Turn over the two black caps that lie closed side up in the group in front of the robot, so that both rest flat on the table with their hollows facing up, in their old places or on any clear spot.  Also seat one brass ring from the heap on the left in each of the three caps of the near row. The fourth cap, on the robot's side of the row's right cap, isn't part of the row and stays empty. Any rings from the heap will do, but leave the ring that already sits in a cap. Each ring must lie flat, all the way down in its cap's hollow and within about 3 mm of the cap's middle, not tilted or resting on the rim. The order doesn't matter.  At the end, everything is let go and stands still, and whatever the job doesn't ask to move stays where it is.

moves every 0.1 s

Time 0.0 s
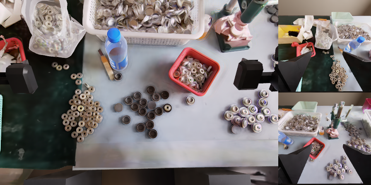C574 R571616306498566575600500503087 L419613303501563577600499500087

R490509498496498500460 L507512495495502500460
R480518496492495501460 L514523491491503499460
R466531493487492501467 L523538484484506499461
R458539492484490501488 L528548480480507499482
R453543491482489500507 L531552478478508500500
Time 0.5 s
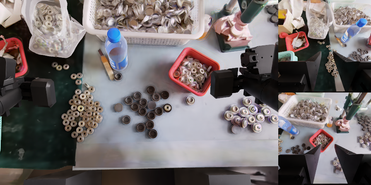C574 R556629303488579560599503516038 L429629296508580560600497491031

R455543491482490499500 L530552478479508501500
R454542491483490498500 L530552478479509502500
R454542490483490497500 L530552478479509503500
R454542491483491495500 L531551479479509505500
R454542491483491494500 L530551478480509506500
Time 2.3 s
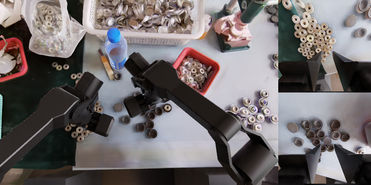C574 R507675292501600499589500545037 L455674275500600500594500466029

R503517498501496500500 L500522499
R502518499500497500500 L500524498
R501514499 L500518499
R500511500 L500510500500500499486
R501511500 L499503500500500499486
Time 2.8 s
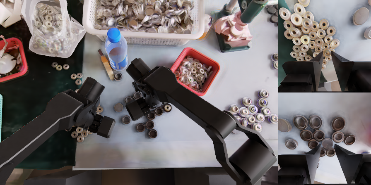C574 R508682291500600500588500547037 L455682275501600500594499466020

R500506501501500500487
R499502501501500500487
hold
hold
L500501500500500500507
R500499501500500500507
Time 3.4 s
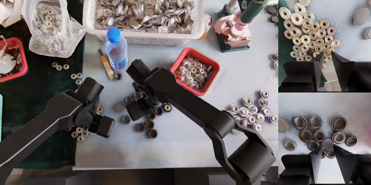C574 R508683291500600500588500547028 L455682275501600500594499467019

R500486500500500500490 L501487499500500500490
R500473499 L502474499
R510462498509499507494 L528475501500501500493
R520458498518499514495 L552485501500501500494
R526461499526499518495 L564494501501500499494
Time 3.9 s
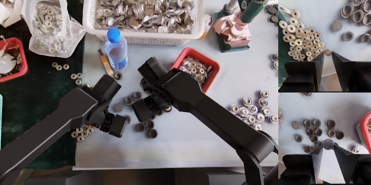C574 R513668291488598516588503548026 L468674275501600500594499465017

R529465497529500519495 L561499501500500499494
R530467496531500518505 L545501501500500500504
R531467496532501517500 L530500500
R530468496532502515500 L513500500
R529469496531502513500 L505500501
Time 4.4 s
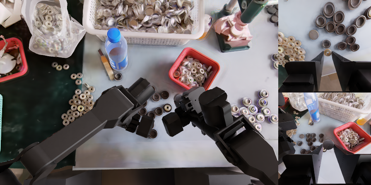C574 R528651289463568563587502549026 L485674275501600500594499465017

R521477497523502509500
R514485498515502506500
R506492499507501503500
R502498500
hold
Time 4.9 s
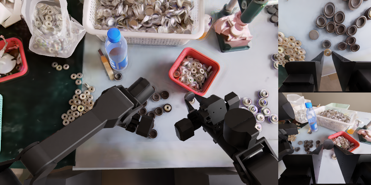C574 R533646289460552576588500547026 L485675275501600500594499465017

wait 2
L502506504
L503513508
L502515508
L502514506
L501511502
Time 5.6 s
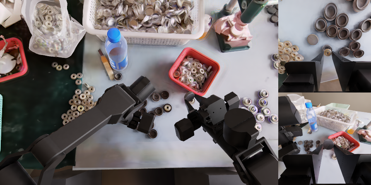C574 R533646289460552576588500547026 L486680278501600500594499465017

L500509501
L500505500
L499503500
L499500500500500500515
L500500499500500500515
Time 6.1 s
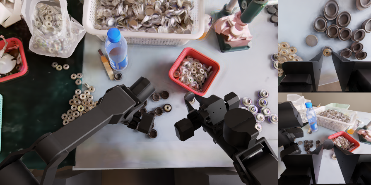C574 R533646289460552576588500547026 L486682278501600500594499465028

L500488499501499499528
L499475498501498498517
L502466494505488487508
L503466490508477477500
L506467488509472470500
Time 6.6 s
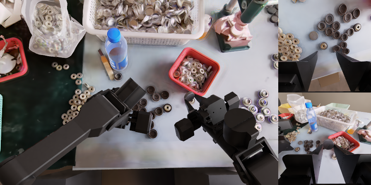C574 R533646289460552576588500547026 L487669276521597511597481485050

L505468487508473470500
R490498494500496504500 L505468486505475468500
R479495490501492508500 L505468486503476466500
R463492483502487513500 L504467486500478464500
R453489478502483517500 L505467486498481463500
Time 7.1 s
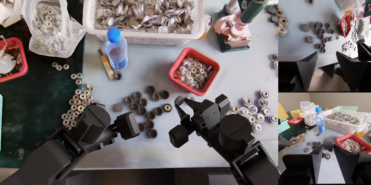C574 R522644284444544570581509558026 L489652270561572535570431520050

R449488475501481519500 L504466485496485462500
R449488475500480519500 L504467485495488461500
R450489476499481517500 L504467485493491462500
R452489476499481516500 L503467486493494463500
R465492483499486511500 L502475489495497473500
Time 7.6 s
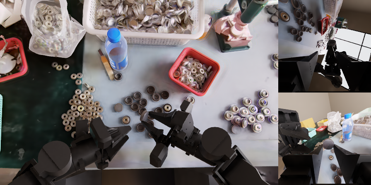C574 R498638272415523547552530580026 L491636263586527544510408537050

R477495489499491507500 L501484492497499482500
R489497495499496503500 L501492497499499492500
R496498498 L500498499
hold
hold
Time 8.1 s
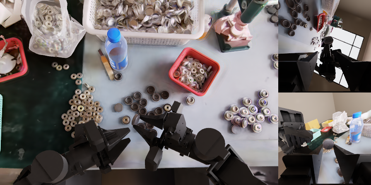C574 R494637270411520542546533582026 L491633262588519545500408539050

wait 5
L505503511
L510505522
L512505525
L511506524
L506504514500500500475
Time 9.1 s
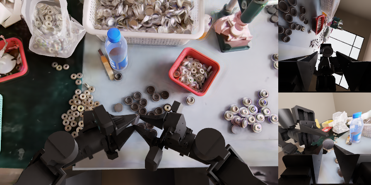C574 R494637270411520542546533582026 L495635272588519545500408539043

L502501505500500500475
L501500500500500500489
hold
hold
hold
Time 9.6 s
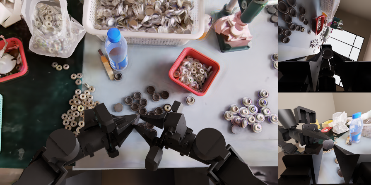C574 R494637270411520542546533582026 L496636272587519545500408540028

R500500500500500500519
R500501500500500500519
R510498488500499500512
R521496477
R520496476485503507506 L496506505504500506493
